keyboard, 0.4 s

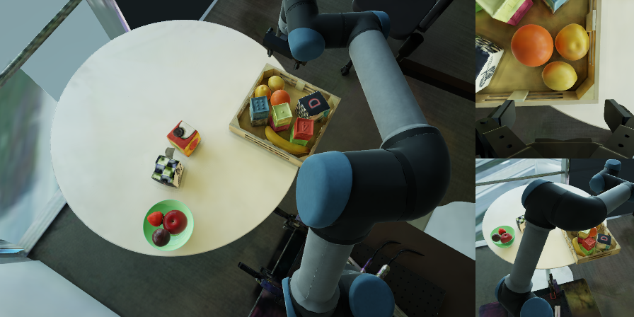R 152 807 565, 0 100 0, -86 0 52, 85. Camera 983, 1 96 28, 100 -1 0

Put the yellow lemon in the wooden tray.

> r1
